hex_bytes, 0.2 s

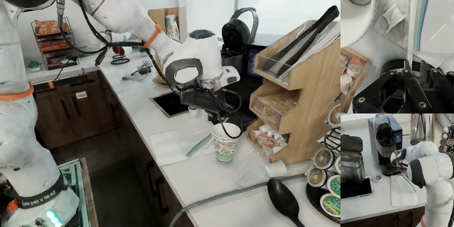R 147 407 654, 21 95 23, -74 0 67, 24. Camera 488, -5 49 87, 100 10 0

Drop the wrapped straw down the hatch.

80C7FE8EF7FD7FF7F9BA3
